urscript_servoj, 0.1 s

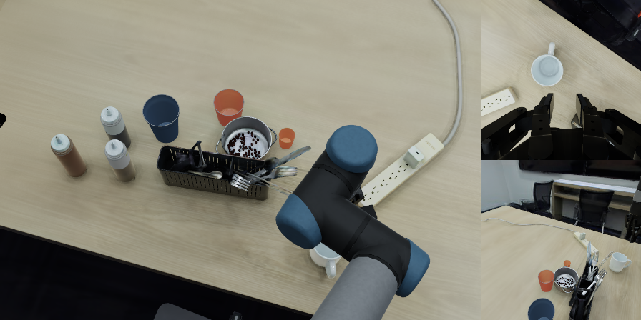R joints -192 -101 127 -112 -89 128, 375 62 246, -6 2 -100, -64 76 5, 30. Camera -26 52 1360, 36 17 -92, 42 -91 0
servoj([-3.3453, -1.7684, 2.2178, -1.9588, -1.5601, 2.2376])
rq_move(166)

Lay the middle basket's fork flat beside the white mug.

servoj([-3.1674, -1.4525, 1.9242, -1.7078, -1.5126, 2.1593])
